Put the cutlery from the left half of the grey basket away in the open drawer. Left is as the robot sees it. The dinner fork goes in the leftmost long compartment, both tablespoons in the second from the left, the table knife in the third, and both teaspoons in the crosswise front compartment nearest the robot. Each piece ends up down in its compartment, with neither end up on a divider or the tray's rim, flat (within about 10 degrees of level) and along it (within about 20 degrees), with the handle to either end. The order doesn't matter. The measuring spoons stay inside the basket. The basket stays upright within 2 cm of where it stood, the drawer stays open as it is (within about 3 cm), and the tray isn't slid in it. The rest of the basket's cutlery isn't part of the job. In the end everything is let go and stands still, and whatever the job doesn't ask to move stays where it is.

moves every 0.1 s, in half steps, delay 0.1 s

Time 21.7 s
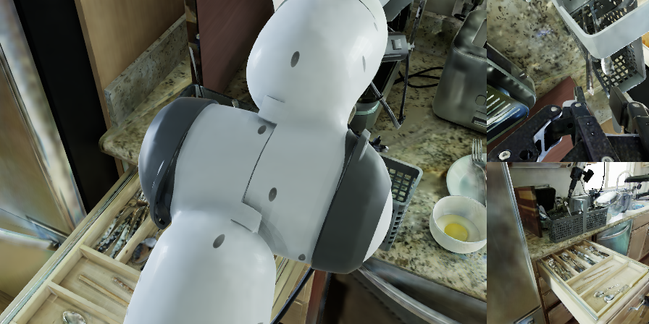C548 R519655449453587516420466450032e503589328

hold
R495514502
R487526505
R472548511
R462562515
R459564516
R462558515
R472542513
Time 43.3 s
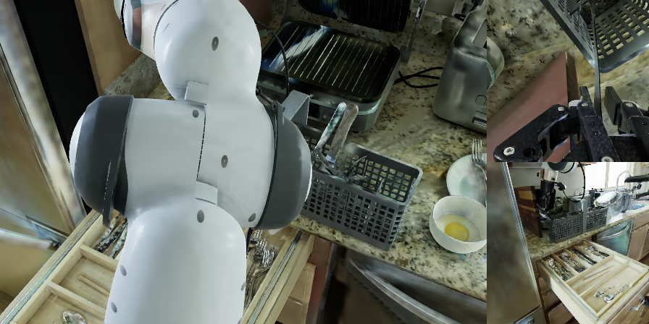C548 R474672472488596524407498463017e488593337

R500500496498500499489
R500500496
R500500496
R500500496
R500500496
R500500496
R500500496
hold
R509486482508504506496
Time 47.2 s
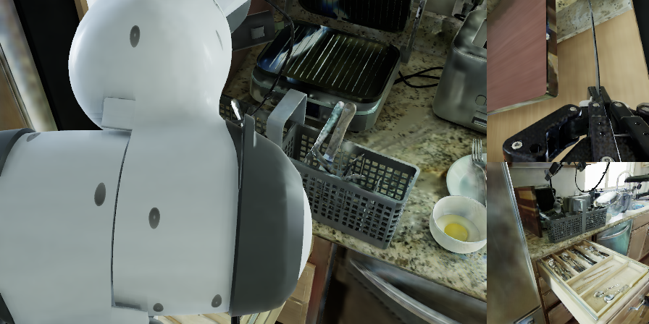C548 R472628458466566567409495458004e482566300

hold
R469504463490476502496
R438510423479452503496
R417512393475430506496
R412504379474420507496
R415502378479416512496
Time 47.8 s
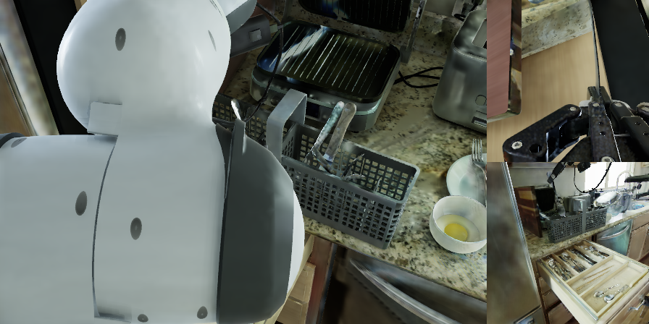C548 R463631447451571550421488440004e481566299

R420506381480414515496
R428516387482414518496
R435524392484412519496
R438540399488410516496
R436554404490410515496
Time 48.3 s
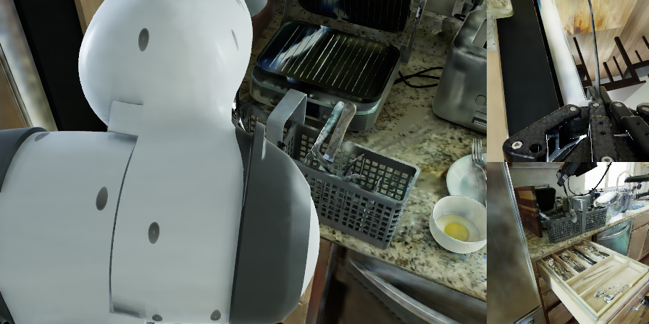C548 R448635423429570508463473411004e484567301

R432574411498412504496
R428588414505414494496
R433604423515418478496
R439614428523422467496
R457624437529426459496
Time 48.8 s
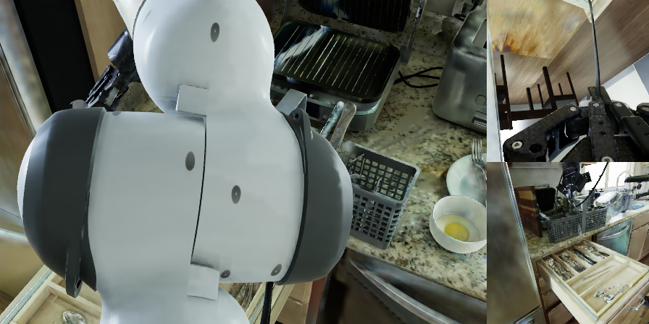C548 R434651405437573472512474404004e490571309

R471632446534430452496
R492636456533430450496
R509636462531430446496
R533634474528426447496
R547634485525424448496
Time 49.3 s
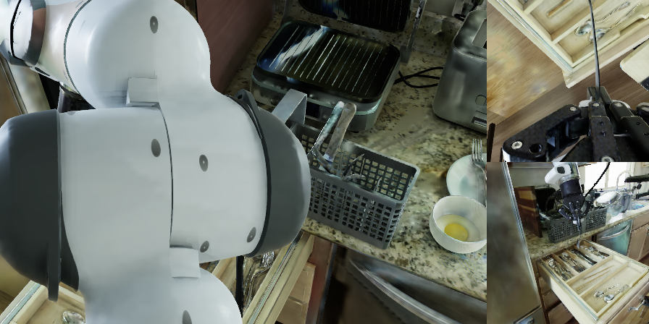C548 R429675395476592468547482413004e484572312

R566638501520424454496
R580642514516424459496
R589638528515430465496
R593634538512436470496
R579620543516450477496
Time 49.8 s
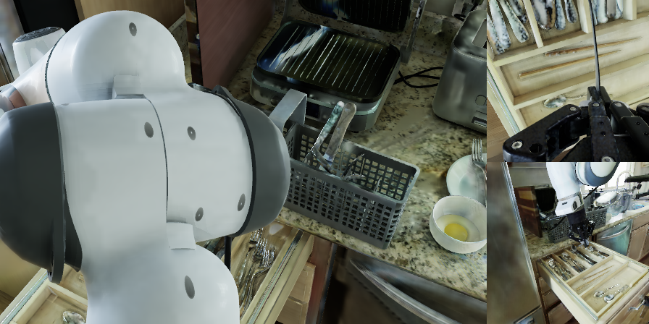C548 R442699394518596479574473439004e482575318

R567606546518462482496
R544592542524476487496
R527580540529486490496
R514574536534494490496
R507572532536500491496
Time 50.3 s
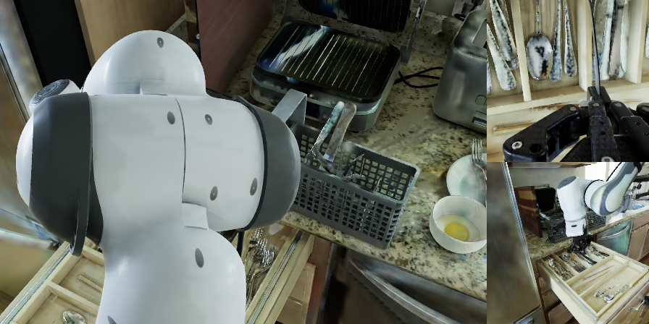C548 R455717401529596496582473449004e484580325

R505572531535502493496
R505574531534502494496
R507574532536502495496
R507576532536502495496
R505578531535502497496
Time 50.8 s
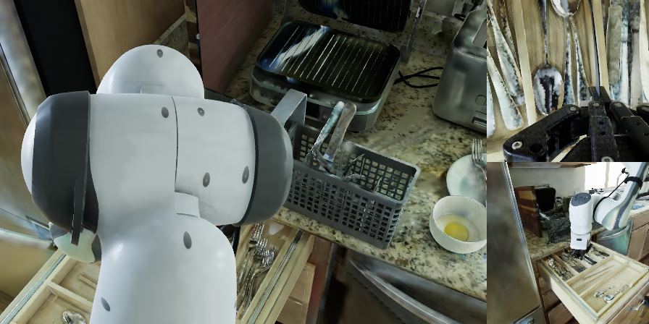C548 R457728407533593517580481443004e483584329

R502578532535502497496
R497558525525502499496
R492540521516500499496
R488522521509498500496
R488512521507496499496
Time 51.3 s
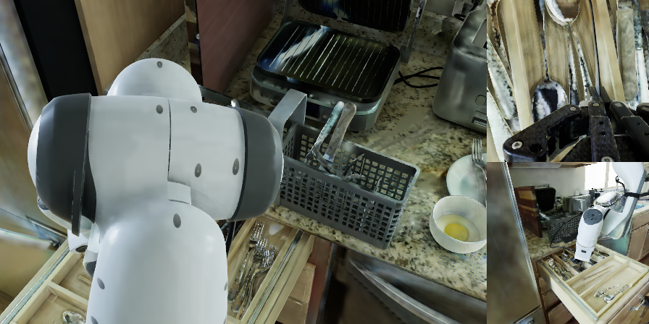C548 R460738408536589529578489439004e481588334

R489510519506496501514
R489512517504496500514
R492514512504498500514
R492512507
R496510503
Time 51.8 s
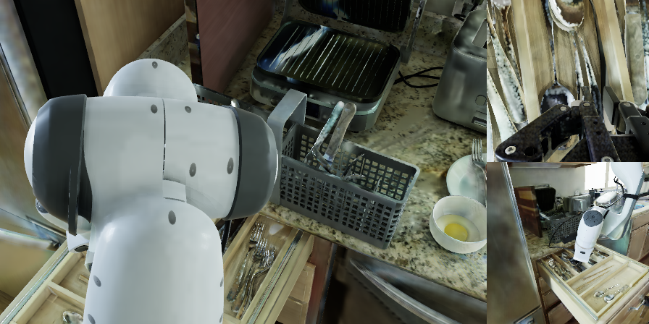C548 R458738411535588533579490440019e480589335

R498506499
hold
hold
hold
hold
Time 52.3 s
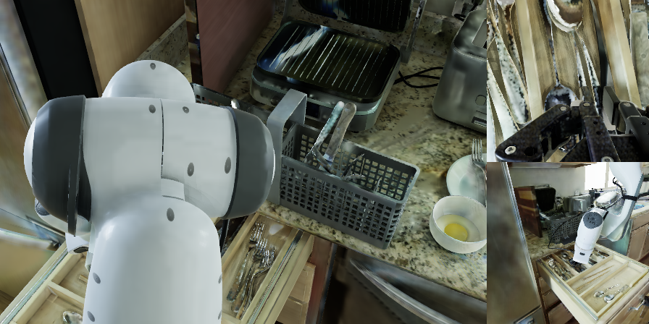C548 R458739411535588533579491440019e479589335

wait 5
R502460501500504500500
R503418504502506501500
R503374512513520502500
R503338517520530501500
R507318521532546502500
R514312522539558501500
R519314525547568503500
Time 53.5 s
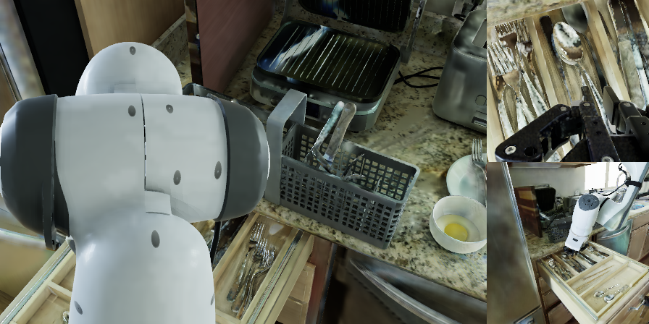C548 R457719418537585537568502427019e477581327

R523318527549572504500
R524322532552572508506
R525324539551572509506
R532332544551574514506
R535344546548576515500
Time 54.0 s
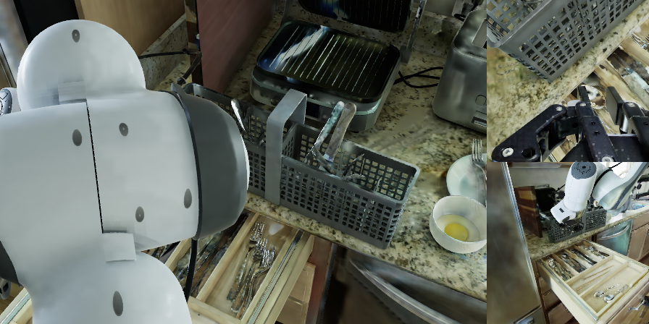C548 R461688427550574545530533411025e473572314

R542368543546576520500
R542388541542578523500
R543418534538578527500
R543438530535578528500
R538462527534580530500
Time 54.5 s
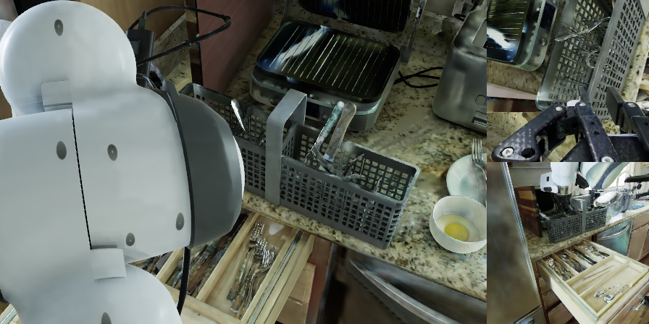C548 R470665437561568541483561423025e473570311

R534480526533580532500
R531496524532580529500
R527504522532580529500
R524512523533580527500
R522514524532582527500
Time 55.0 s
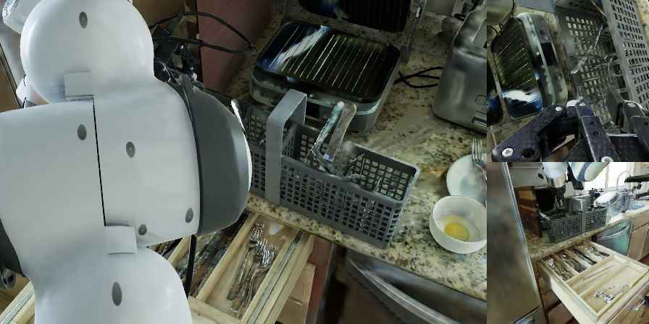C548 R479662442564572528440569460025e474574317

R522518524532582525500
R521522526532582522500
R521526526532582520500
R518528527531584518500
R507520517521560512500
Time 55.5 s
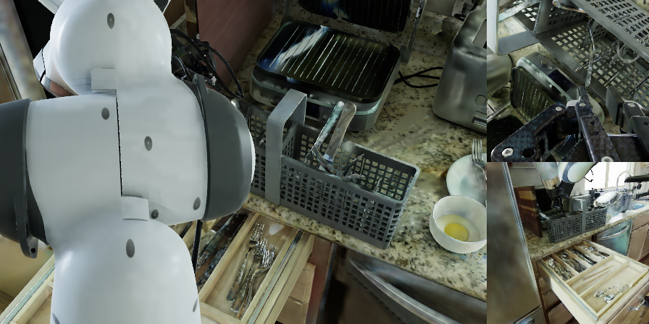C548 R486666448564575515423563513025e475580326

R496512509509536509500
R485504499499518506500
R482496491496510505500
R484492488494506504500
R485492486492506503500
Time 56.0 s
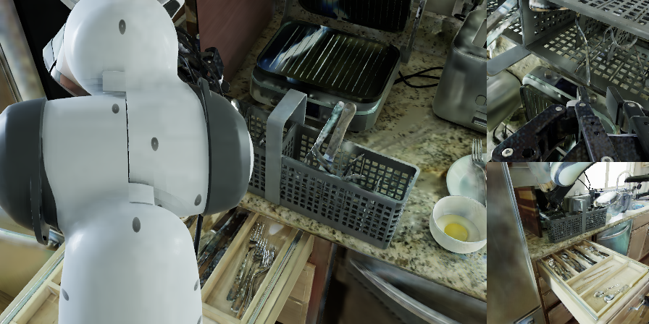C548 R488669451564576510426558533025e474586332

R488494488494504504500
R493498492
hold
R503502499
R504502500
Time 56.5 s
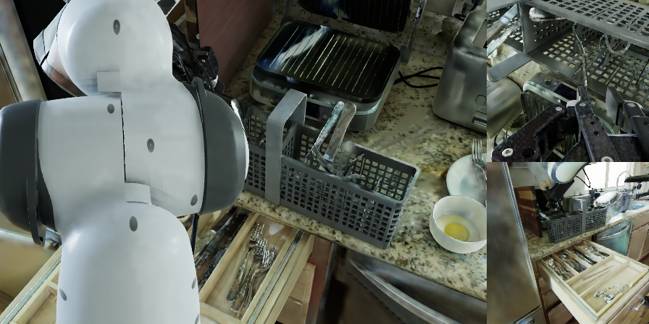C548 R486668449563578506426558534025e473586332

hold
hold
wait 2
R506508501
R515518501
R532538502500498500500
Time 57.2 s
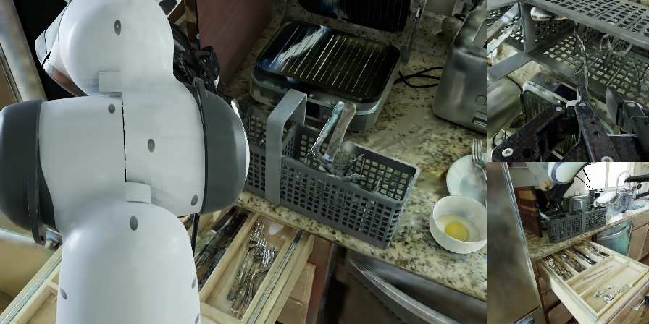C548 R487668449563578506426558533025e474586332

R547556505
R550560507
R548558506502494501500
R538542505503494499500
R530528503503492499500
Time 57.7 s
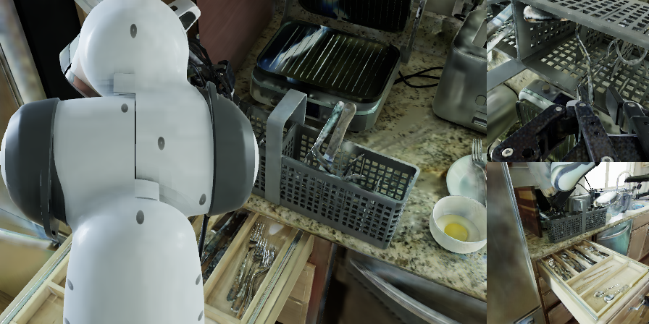C548 R494677450562578504425558533025e476588334

R519516502504494497500
R513510502505494498500
R510506503505494498500
R508504502504494497500
R509502500504494497500
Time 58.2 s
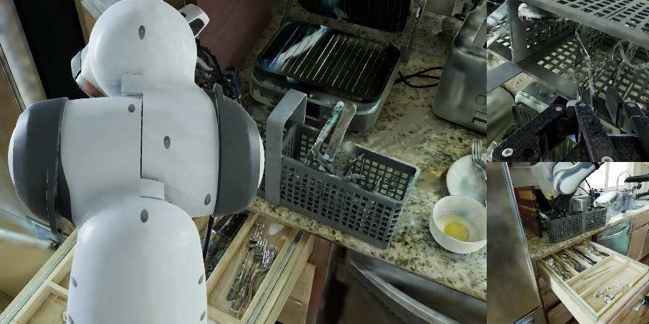C548 R496680450561579504424557532025e477589335

R509502500504494497500
R509502500504496497500
R508502497
R504498495
R500496496
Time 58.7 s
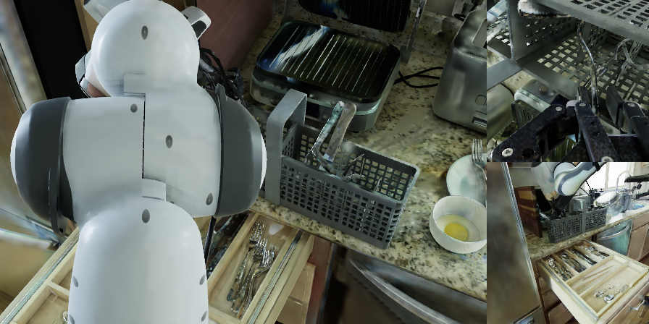C548 R497681451562578506424558531025e477589335

R498494495
R497496496
R496498498
R498498499503500499491
R500500500500500500491
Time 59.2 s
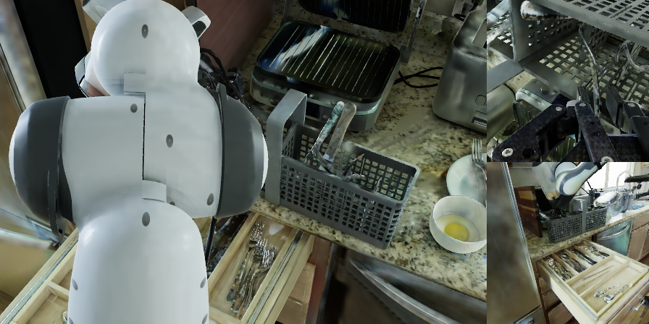C548 R497680450562578507424558531025e477588334

R500500500500500500492
hold
hold
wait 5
R499500502500500500484
R499500502500500500484
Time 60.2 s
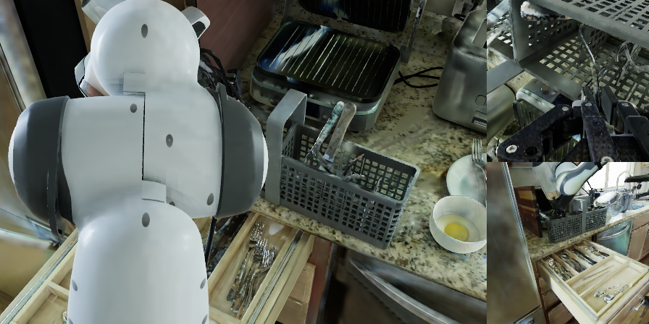C548 R497680450562578507425558532015e477588333

R499500502500500500487
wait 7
R506482501507500504497
R511462501513500506497
R516442499518500509497
R524428492522500511497
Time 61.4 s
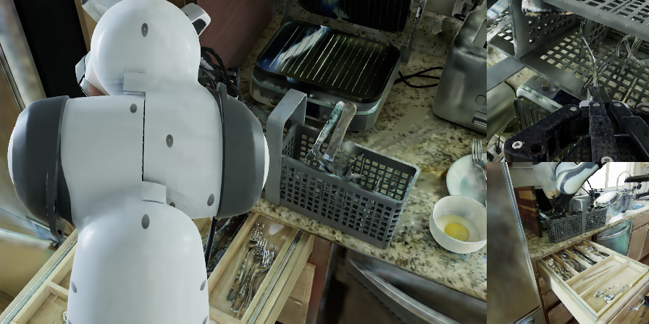C548 R497678452562578510424556533004e478586332

R526418484524502514497
R524416474523502516497
R521408466525502517497
R519404460527502518497
R516396459530502517497
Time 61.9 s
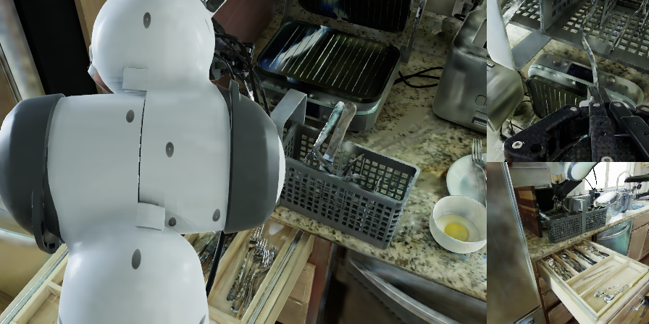C548 R502662453555580524420543541003e480578322

R512392457530502517497
R501388461526502515497
R495386464523502516497
R483382472522500515497
R477378478520500514497
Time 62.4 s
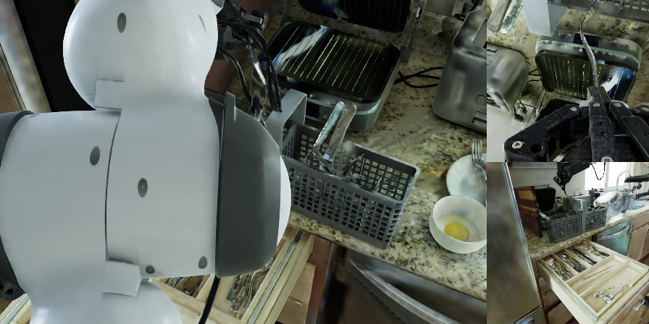C548 R503639451548579538417527549003e480569308

R483416480512498508497
R491456482505498504497
R497492488
R501510489
R503514490
